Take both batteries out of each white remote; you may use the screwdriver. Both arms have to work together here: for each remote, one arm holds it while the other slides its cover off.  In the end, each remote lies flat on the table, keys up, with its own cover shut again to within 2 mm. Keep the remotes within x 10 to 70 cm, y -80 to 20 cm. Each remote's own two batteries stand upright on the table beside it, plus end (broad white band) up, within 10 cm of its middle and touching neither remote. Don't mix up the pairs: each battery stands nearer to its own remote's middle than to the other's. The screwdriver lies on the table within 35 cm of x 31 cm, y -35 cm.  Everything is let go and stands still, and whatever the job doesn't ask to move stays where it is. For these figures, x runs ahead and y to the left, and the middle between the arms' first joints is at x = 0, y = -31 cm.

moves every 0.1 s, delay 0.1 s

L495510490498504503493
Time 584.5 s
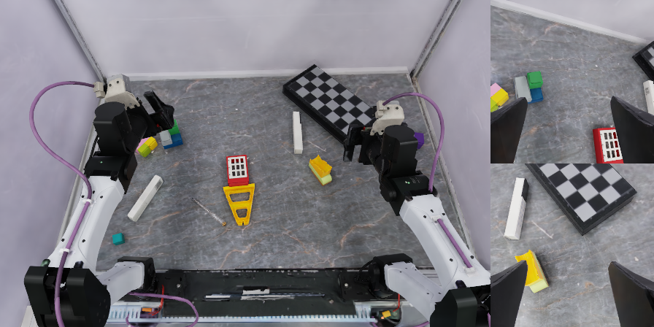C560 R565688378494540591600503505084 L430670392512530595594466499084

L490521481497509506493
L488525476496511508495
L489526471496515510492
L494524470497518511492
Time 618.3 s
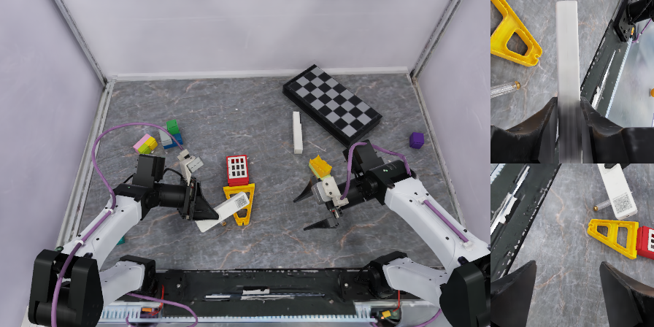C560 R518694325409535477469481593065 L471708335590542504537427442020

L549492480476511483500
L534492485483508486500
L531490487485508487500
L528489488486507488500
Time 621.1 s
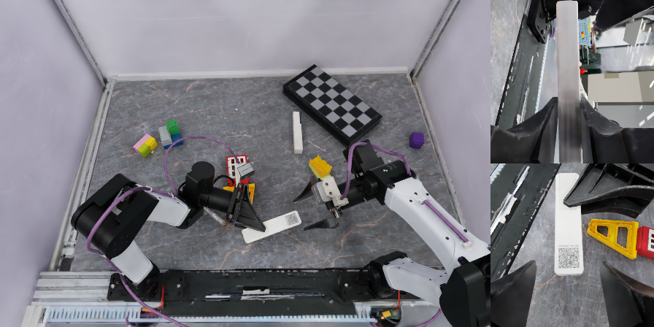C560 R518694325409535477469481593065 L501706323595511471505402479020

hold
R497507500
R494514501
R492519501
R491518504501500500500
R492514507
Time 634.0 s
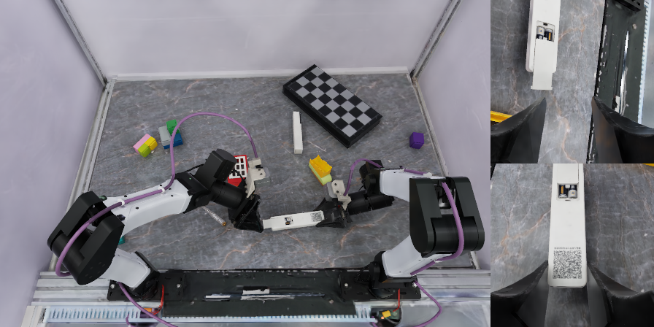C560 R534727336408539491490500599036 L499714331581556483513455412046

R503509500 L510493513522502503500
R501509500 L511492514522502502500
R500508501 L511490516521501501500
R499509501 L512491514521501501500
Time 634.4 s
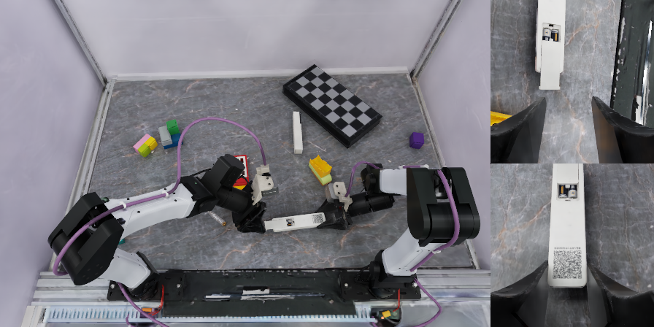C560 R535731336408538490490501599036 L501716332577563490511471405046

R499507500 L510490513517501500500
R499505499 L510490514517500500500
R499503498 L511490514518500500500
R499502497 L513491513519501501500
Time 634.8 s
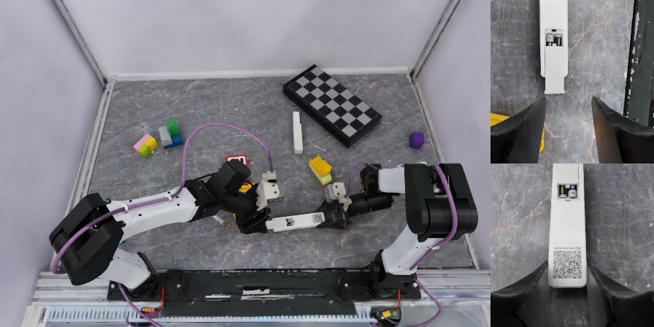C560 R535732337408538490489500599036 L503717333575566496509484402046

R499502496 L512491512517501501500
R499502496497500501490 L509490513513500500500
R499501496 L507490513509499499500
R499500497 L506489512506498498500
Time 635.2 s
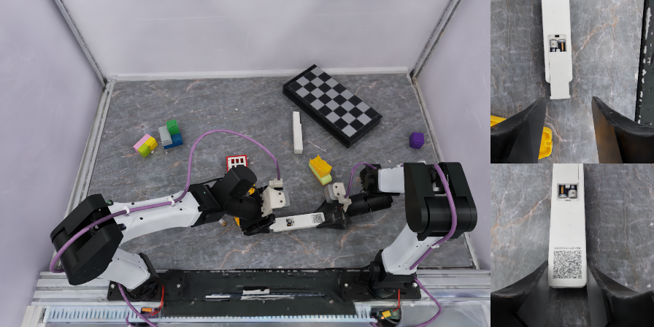C560 R535733337408538490489500599036 L505718333573568501506496400046

R499499497 L506489510505498498500
R499499497 L506489509504498498500
R499499497 L506490508504499498500
R499499498 L504493505
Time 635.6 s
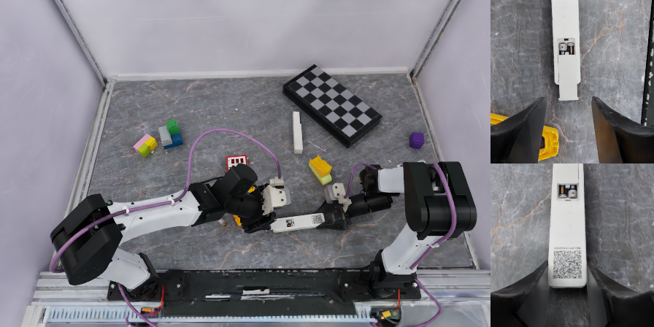C560 R535733336408538490489501599036 L506716335574567505507500400046

L501498501
hold
hold
R499501500
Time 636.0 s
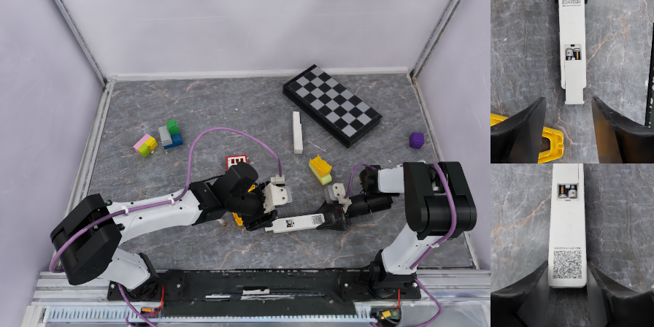C560 R535733336408538490489501599036 L506715336574567506507501400046

R500502500
R500503500
R500502501
hold
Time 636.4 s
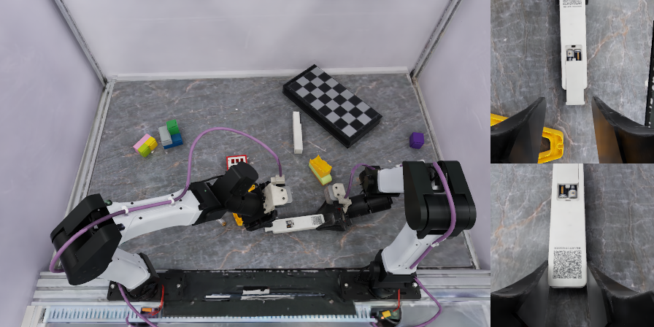C560 R535733336408537489490502599036 L506715336574567506507501400046

R500501502
R500501502
R500501502
R500501502
R500501502
hold
R500503501
R501504500
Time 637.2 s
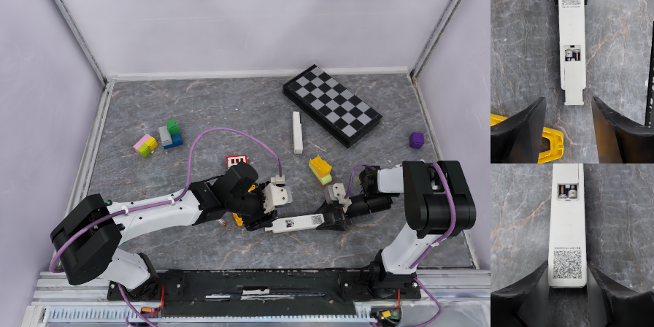C560 R535733336408537490490501599036 L506715336574567506507501400046

R501504500
R501504499
R501504499
R502504499
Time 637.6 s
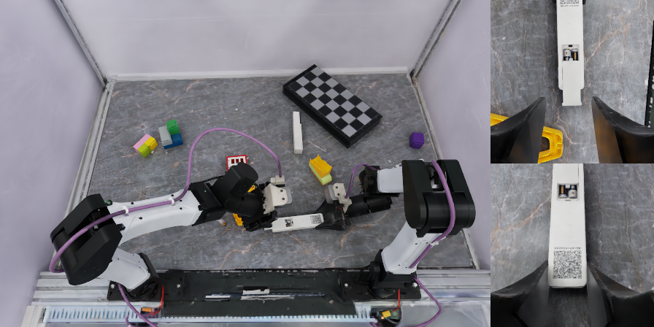C560 R534733336407536490490501599036 L506715336574567506507501400046

R502504499
R502504499
R502504499
R502504499
R502504499
R502503499 L500510500
R502504499 L500521499
R502504499 L500520499
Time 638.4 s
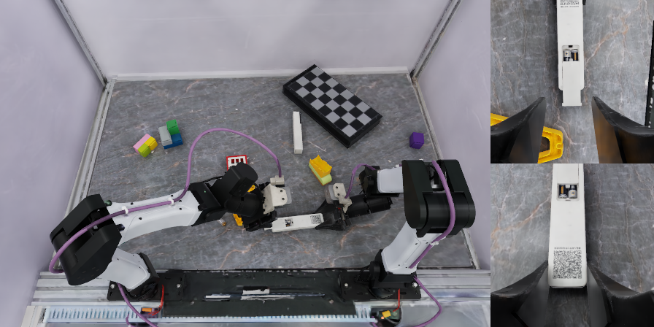C560 R534733336407536490490501600036 L506716336574567506507501400046

R502503499 L502523500
R502503499 L504522502
R502504499 L503524502
R502504499 L502520501
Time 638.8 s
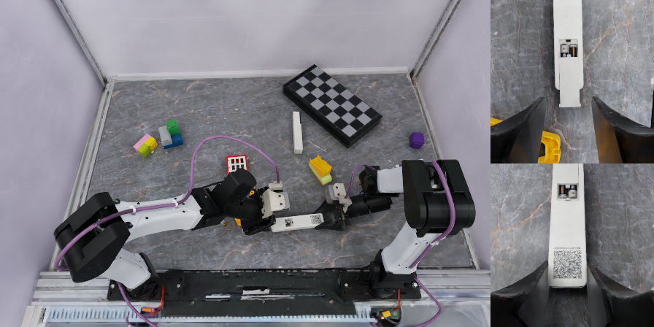C560 R534733336407536490490501600036 L505722335574567506507501400046

R502504499 L502516501
R502504499 L503513502
R502503499 L502515502
R502503499 L501517500
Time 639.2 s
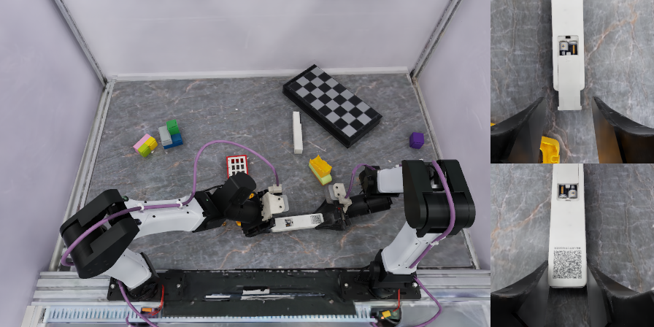C560 R534733336407535490490501600036 L506725335575566507507502400046

R502503499 L501517500
R502504499 L501516500
R502503499 L501514501
R502503499 L501512501
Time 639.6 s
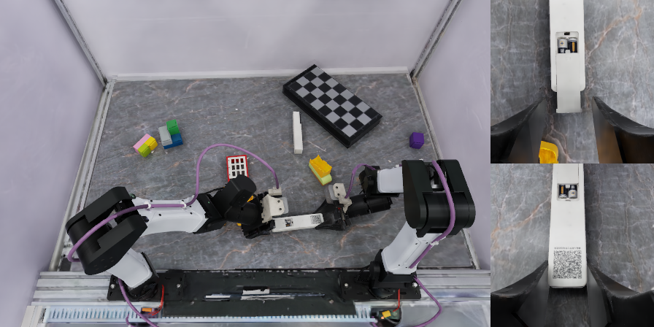C560 R534733336407535490490501600036 L506728335575566506507502400046

R502503499 L501509500
R502503499 L500508500
R502503499 L499508500
R502503499 L499508500
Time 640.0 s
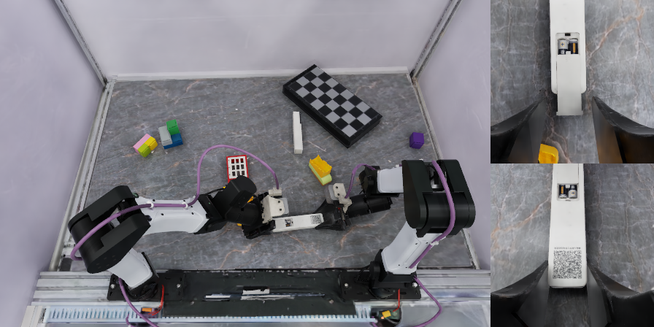C560 R534733336407535490490501600036 L506729335575566507507502400046

R502503499 L499508500
R502503499 L499507500
R502503499 L499504500
R502503499
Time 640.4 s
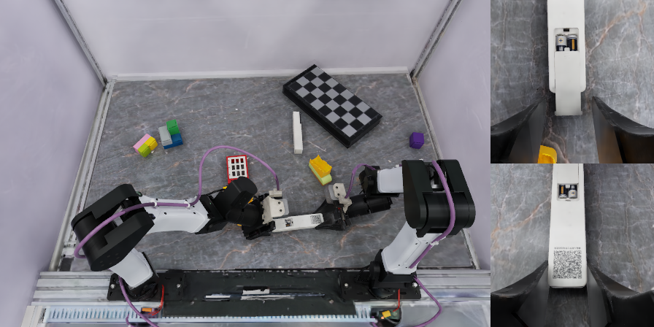C560 R534733336407535490490501600036 L506731335574567506507501400046

R502503499
R502503499
R502503499 L500499500500500500495
R502503499 L500499501500500500495
R502503499 L501499501500500500490
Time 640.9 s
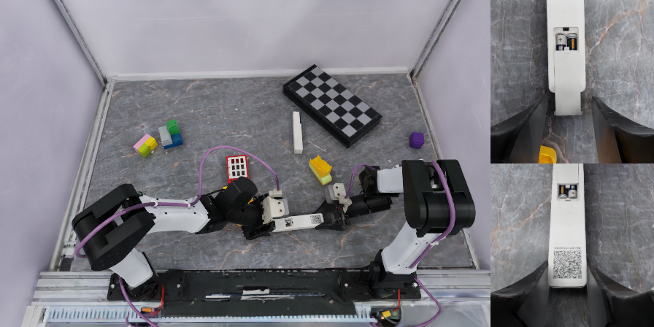C560 R534733336407535490490501600036 L506731335574567506507501400043

R502503499 L501499501500500500490
R502503499 L501499500500500500490
R502503499 L500499501500500500490
R502503499 L500499501500500500490
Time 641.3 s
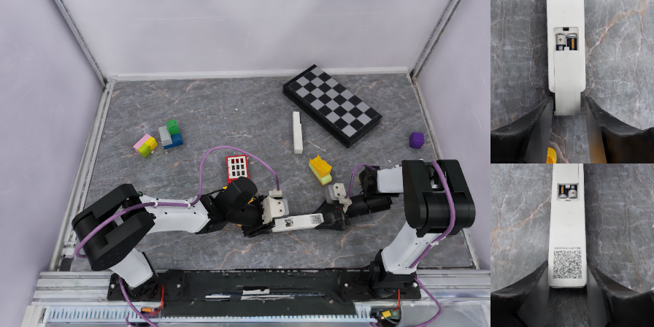C560 R534733336407535490490501600036 L506731335574567506507501400031

R502503499 L500500500499500500490
R502503499 L501500499499500500490
R502503499 L501500499499500500490
R502503499 L501499499499500499495
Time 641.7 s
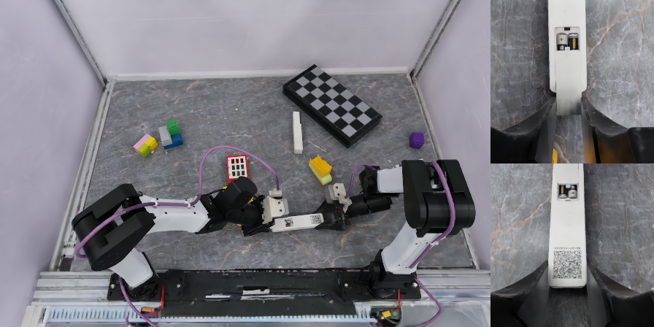C560 R534733336407535490490501600036 L506731335574567506507501400023

R502503499 L501500500499500500495
R502503499 L495487498499500500495
R502503499 L489475497500501500505
R502503499 L476473489500503500500
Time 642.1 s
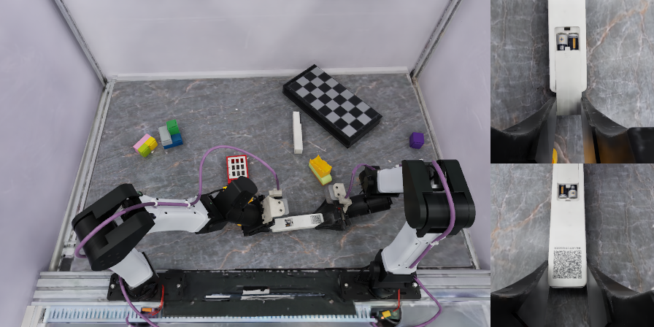C560 R534733336407535490490501599036 L505731335574568506507501400023

R502503499 L466474482500506499500
R502503499 L466484482500507500500
R502503499 L458503476499509504500
R502503499 L458512474498511506500
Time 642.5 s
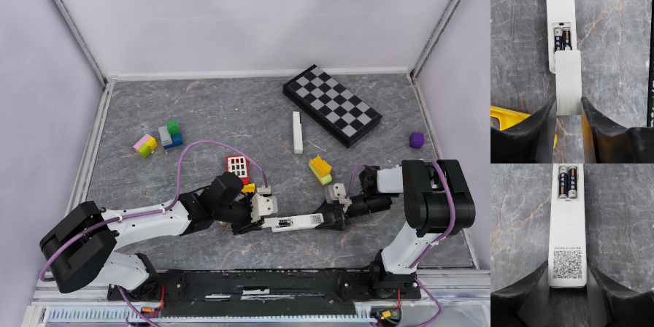C560 R534733336407535490490501599036 L498720332576565504503502400023

R502503499 L462514476498510505500
R502503499 L471516481499507503500
R502503499 L480520485500505502500
R502503499 L484523488500504502500
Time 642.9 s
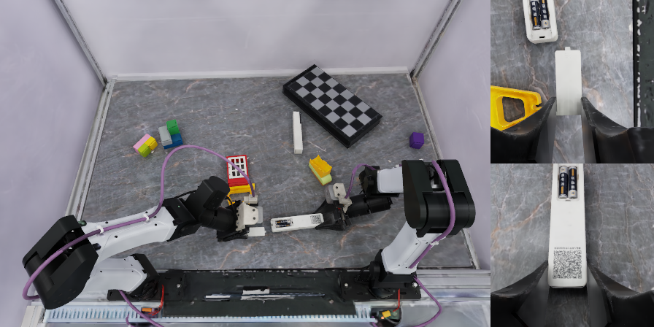C560 R534733336407535490490501599036 L490724327574567498497500400023

R502503499 L490515493
R502503499 L496511499502502498500
R502503499 L499510500502501498500
R502503499 L498513500
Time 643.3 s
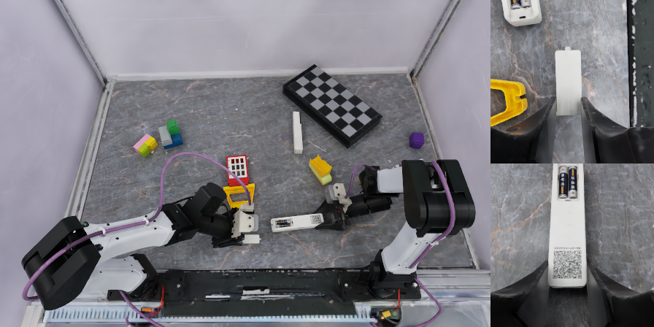C560 R534733336407535490490501599036 L487728324573568496495499400023

R502503499 L497514500
R502503499 L498513500
R502503499 L498512500
R502503499 L498511500
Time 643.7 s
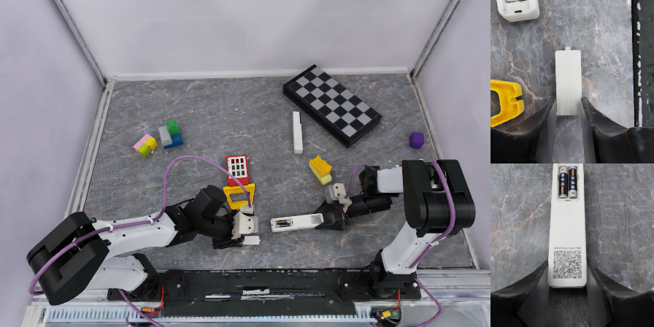C560 R534733336407535490490501599036 L487731324573569496495499400023

R502503499 L498508500
R502503499 L498506500
R502503499 L497504500
R502503499 L497504499
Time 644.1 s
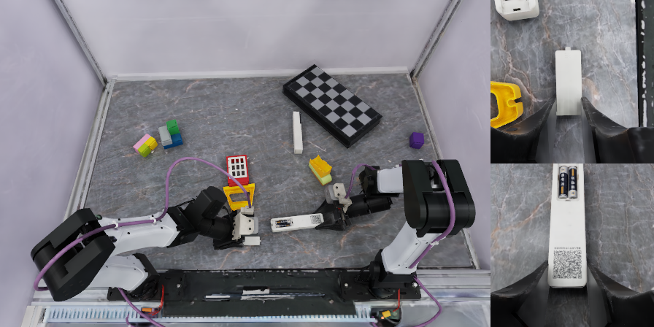C560 R534733336407535490490501599036 L487733325573568496495500400023

R502503499 L496504498
R502503499 L496505498
R502503499 L496504498
R502503499 L498502500
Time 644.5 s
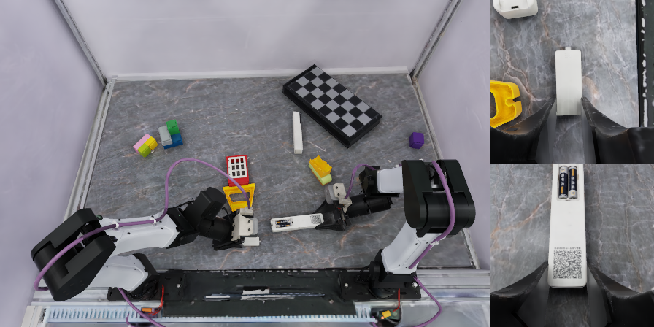C560 R534733336407535490490501599036 L487734324573568496495500400023

R502503499
R502503499
R502503499
R502503499
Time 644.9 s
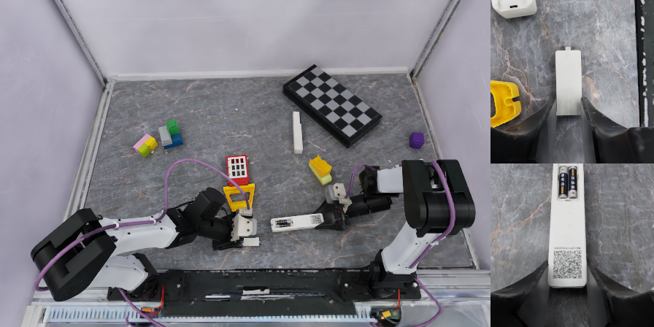C560 R534733336407535490490501599036 L487734324574567496494500400023

R502503499 L499501500500500500515
R502503499 L499501500500500500515
R502503499 L499501499500500501512
R502503499 L499501498
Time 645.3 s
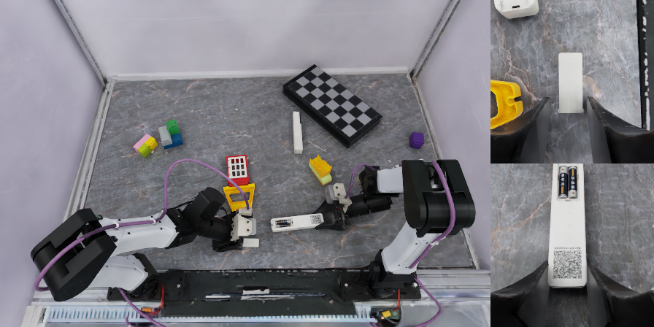C560 R534733336407535490490501599036 L487734325574567496494501400036

R502503499 L499501498
R502503499 L499501499
R502503499 L496489502499492501500
R502503499 L494478505499484501500
R502503499 L492473509500476500500
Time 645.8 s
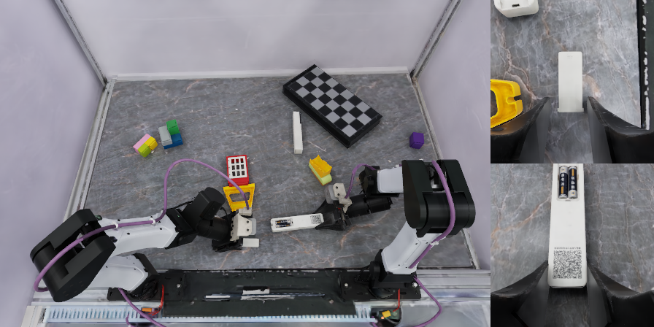C560 R534733336407535490490501599036 L486733325574568498496501400036

R502503499 L493473512500472500500
R502503499 L490481514498469501500
R502503499 L487486516497467502500
R502503499 L487487517498467502500
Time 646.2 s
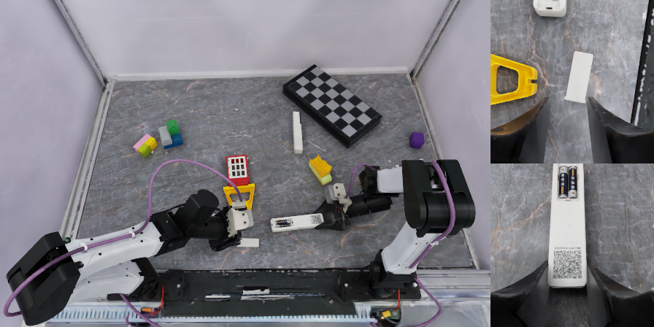C560 R534733336407535490490501599036 L483725327573567514517502402036

R502503499 L488486518499467500500
R502503499 L490487518500466500500
R502503499 L491486519501466499500
R502503499 L493485520502466498500
